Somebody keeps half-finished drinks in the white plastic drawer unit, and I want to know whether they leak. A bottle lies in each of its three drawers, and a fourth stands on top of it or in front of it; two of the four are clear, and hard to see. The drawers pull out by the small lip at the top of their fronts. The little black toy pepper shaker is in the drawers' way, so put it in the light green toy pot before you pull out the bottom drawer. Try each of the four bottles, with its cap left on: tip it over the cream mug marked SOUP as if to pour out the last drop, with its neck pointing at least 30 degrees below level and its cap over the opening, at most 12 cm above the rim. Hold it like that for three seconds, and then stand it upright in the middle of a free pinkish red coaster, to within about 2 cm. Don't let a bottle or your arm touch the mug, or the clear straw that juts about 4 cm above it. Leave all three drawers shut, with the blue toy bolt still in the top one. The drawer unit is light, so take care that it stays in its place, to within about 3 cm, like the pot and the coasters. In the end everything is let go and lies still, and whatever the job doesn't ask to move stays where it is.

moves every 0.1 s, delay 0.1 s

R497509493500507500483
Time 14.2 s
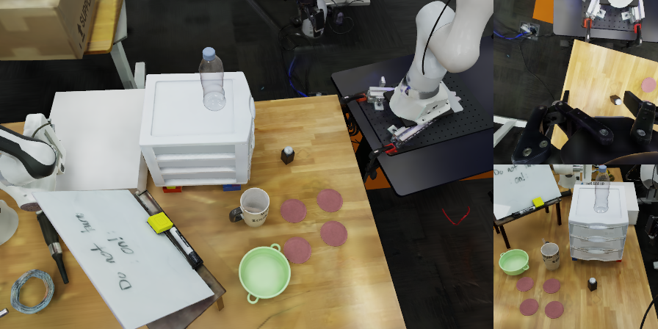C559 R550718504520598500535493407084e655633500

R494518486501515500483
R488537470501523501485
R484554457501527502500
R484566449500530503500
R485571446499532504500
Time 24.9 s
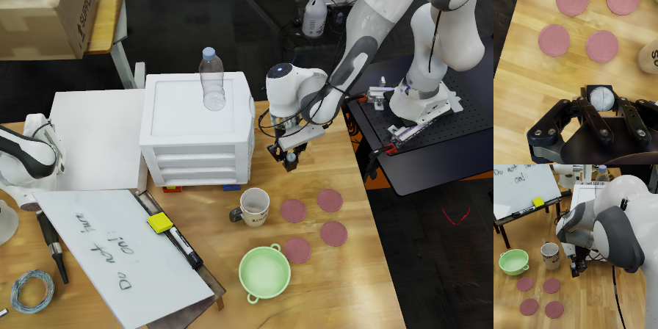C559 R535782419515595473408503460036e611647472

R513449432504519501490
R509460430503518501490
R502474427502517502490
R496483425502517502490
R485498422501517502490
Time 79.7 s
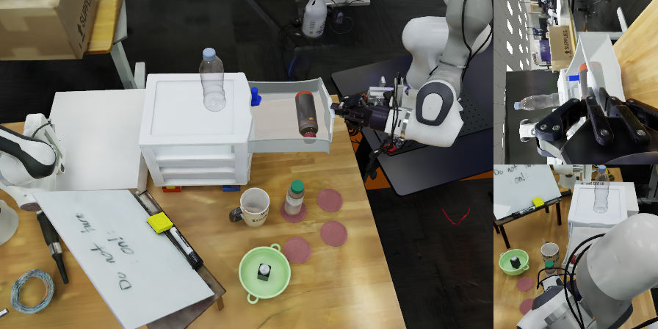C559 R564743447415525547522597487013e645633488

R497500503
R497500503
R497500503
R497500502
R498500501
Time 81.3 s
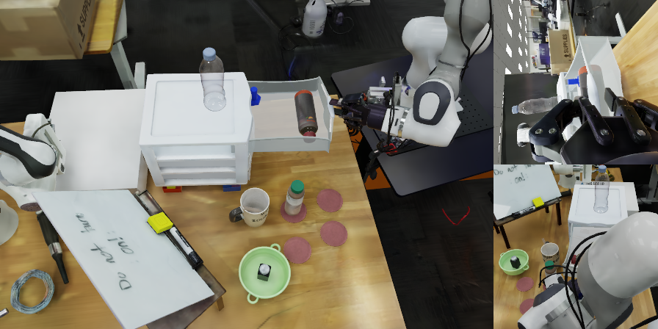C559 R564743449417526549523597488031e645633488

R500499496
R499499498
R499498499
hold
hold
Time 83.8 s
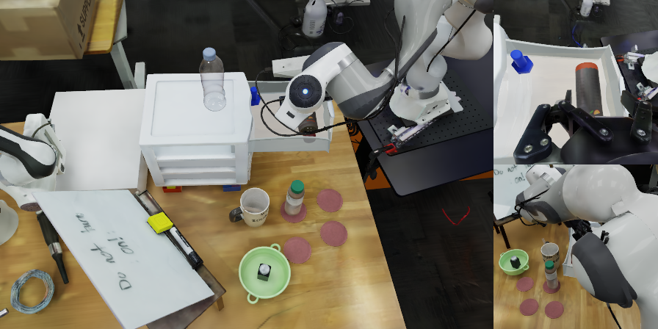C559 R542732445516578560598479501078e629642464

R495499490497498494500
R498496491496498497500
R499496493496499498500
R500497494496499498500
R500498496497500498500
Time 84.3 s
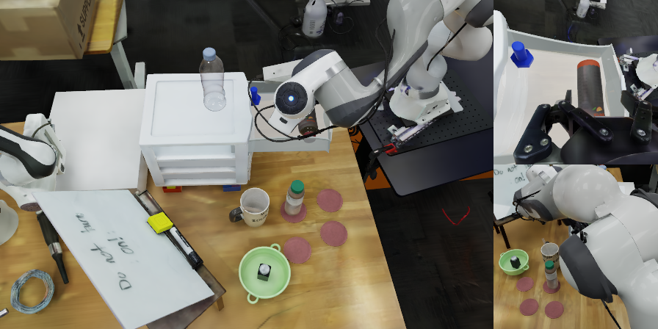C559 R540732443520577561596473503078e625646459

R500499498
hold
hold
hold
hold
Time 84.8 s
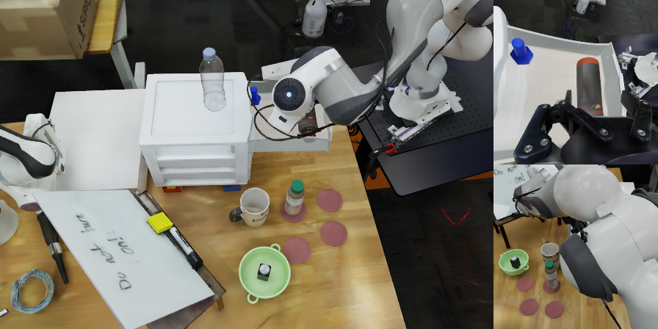C559 R540732442521578559596471504078e625646459

hold
R503515503
R507530506
R511545509
R513554510
R512549509
R511541507499500503500
R509531504498500504500
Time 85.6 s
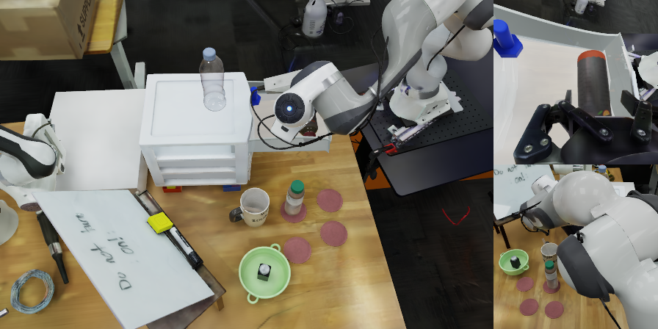C559 R544746445523577560595469504078e624646457

R508525503498500504500
R505517501498501504500
R504510500498501503500
R502506499498501503500
R501505498498501504500
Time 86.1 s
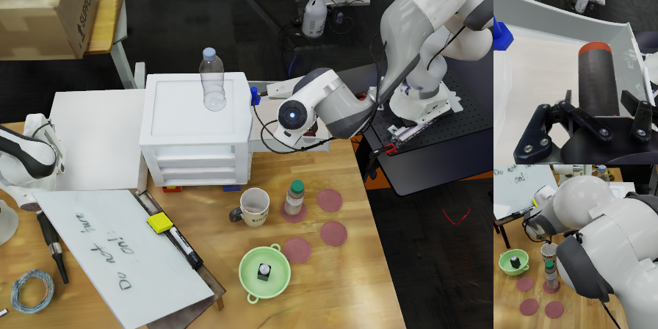C559 R545752447522577560595469504078e624647457

R501505498498501504460
R502505499498501503460
R503503500499500503460
R502501500499500502460
R502499501499500501460
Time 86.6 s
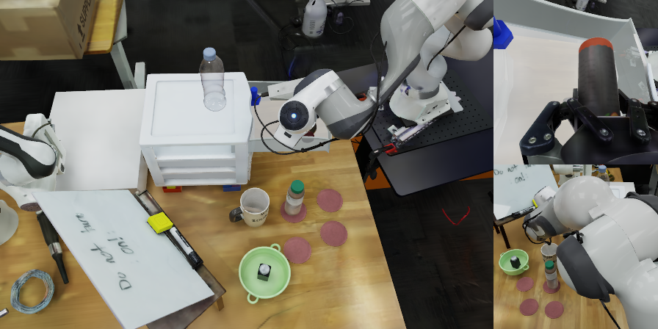C559 R545754446521578559596471503059e625646457

R501500501499499501460
R500500502500499500460
hold
hold
hold
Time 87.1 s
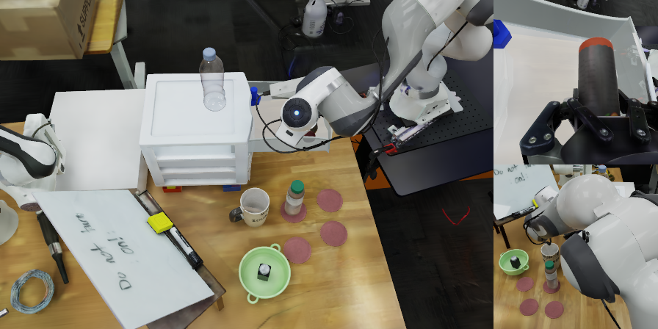C559 R546753446520579558596472504058e625645459

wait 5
R499492500
R499484500
R499469499
R500454499
R501445499
R503442499
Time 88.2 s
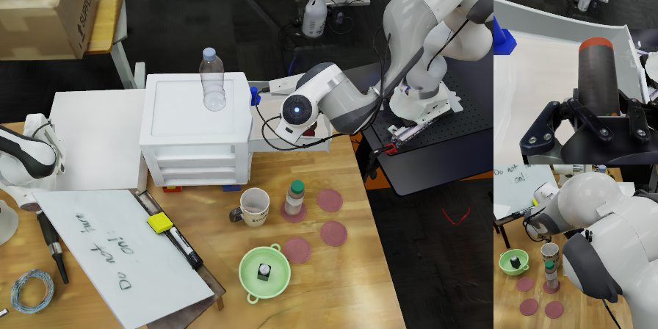C559 R545748447520578559596473504058e626644461

R504456499
R504471499
R504484500
R504490500
R504491500502499498490
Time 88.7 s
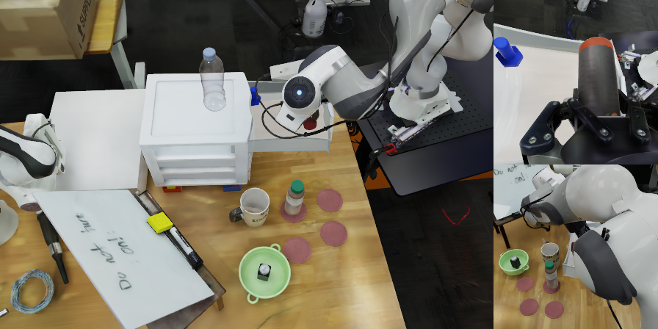C559 R545738446519579558596474504058e628642465

R504491500
R502492500
R501493499
R500496499
hold
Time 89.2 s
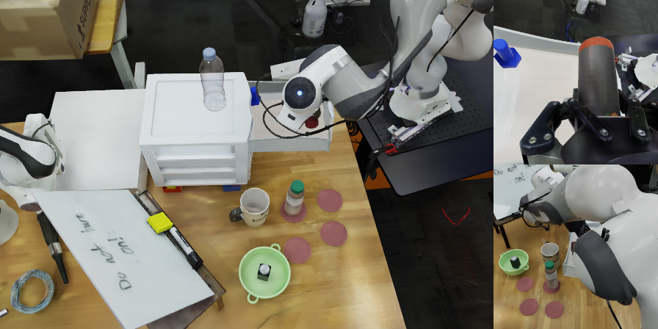C559 R546736447520578559596472504058e628642465

hold
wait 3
R496486498499494503490
R493472495497488506490
R480466478497478513490
R469467463496471519490
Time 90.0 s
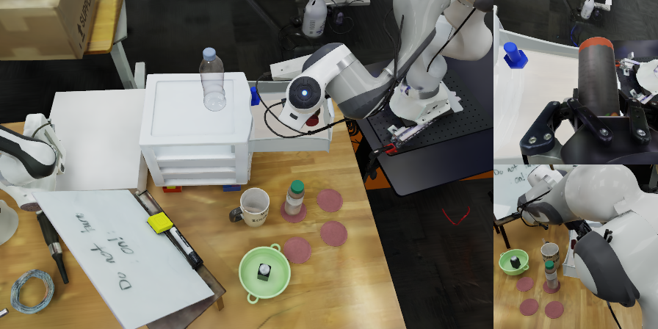C559 R543731446513578561596475511058e629641466

R458478446499467523490
R452490436503466525490
R447502431509468526490
R442510428514470527490
R438520428518473526490
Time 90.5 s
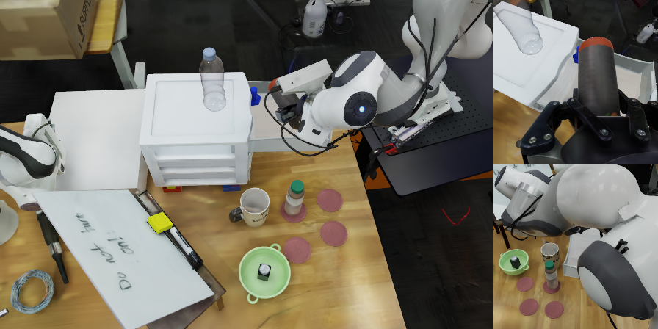C559 R526721427464571561587501550058e633641465

R435525428521474526490
R432534431523474525490
R431541433524474524490
R434551441523473521490
R437558448523472519490
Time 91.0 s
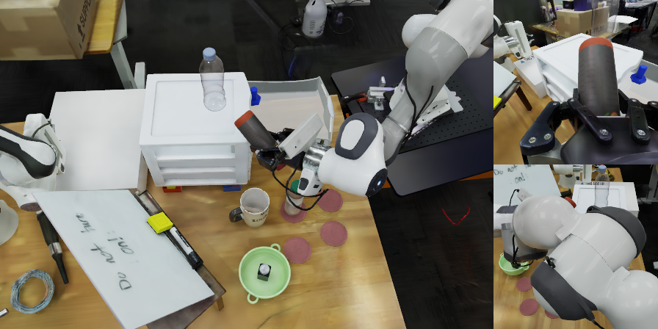C559 R504728403425534557561504579058e629653444

R449552463518473514490
R461544475514475510490
R477529487507483505490
R488516494502491502490
R496510497498496499490
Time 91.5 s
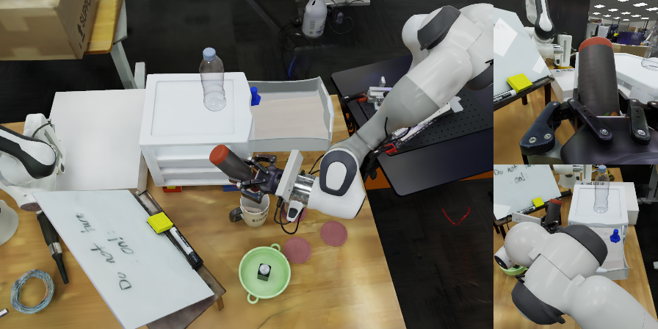C559 R488743392407508536535491593058e625669431

R500508498497498499490
R500509499497498498490
R500510500497498498490
R500509502497499498490
R500508503
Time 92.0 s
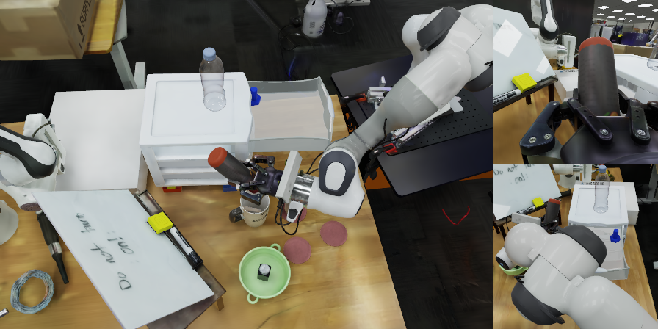C559 R488743391406508533532492594058e625669431

R501506504
R500504503
R500502502
hold
hold
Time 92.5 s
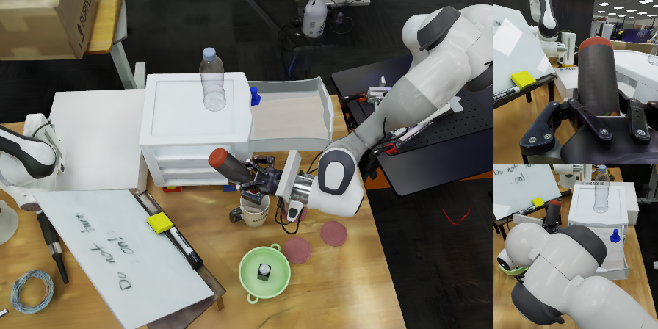C559 R488745392406510533532493594058e625669431

hold
hold
hold
hold
hold
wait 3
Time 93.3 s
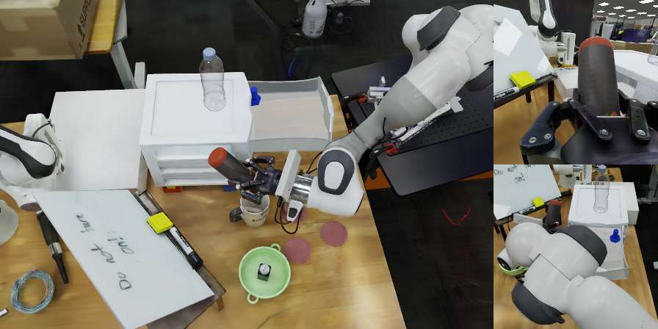C559 R488745392406510533532493594058e625669431

hold
hold
hold
hold
hold
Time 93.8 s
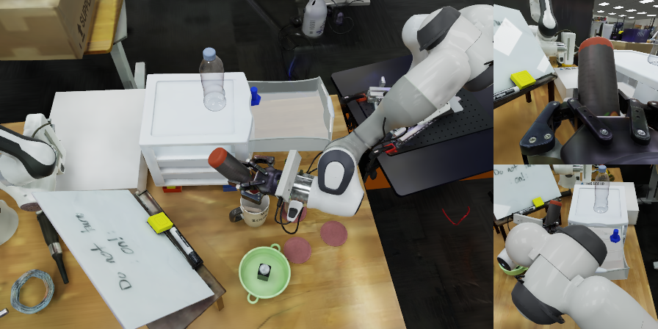C559 R488745392406510533532493594058e625669431

hold
hold
hold
hold
hold
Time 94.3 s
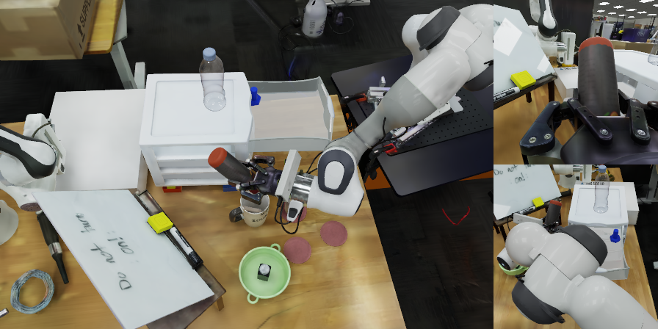C559 R488745392406510533532493594058e625669431

hold
hold
hold
hold
hold
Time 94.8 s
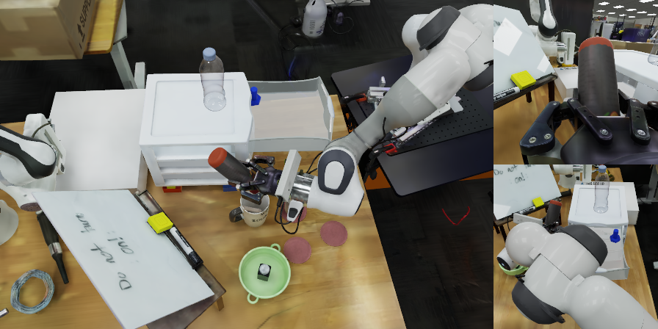C559 R488745392406510533532493594058e625669431

hold
hold
hold
hold
hold
